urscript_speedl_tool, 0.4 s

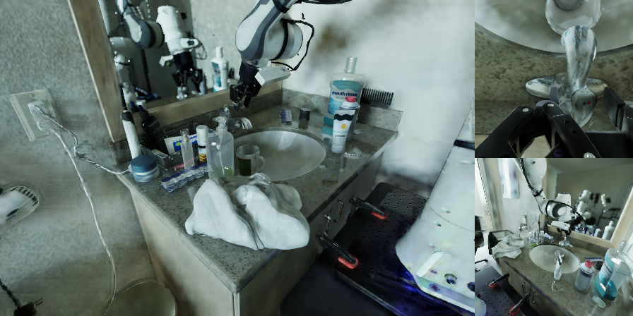R 8 276 850, -24 94 24, -70 0 -71, 51. Camera 396, -1 50 87, 100 2 0

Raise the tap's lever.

speedl(in_tool([0.000, 0.004, -0.001, 0.00, 0.01, 0.00]), a=5)
rq_move(255)
